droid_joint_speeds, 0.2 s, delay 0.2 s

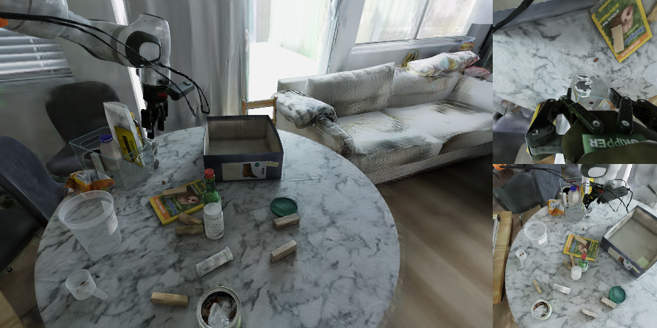R joints 8 37 5 -79 3 108 -107, 667 159 161, -17 6 -98, -88 -46 13, 70. Camera 222 -526 570, 67 47 -58, 58 -82 1

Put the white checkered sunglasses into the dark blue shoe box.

[0.01, 0.09, 0.00, -0.06, 0.00, 0.15, 0.00, 0.16]
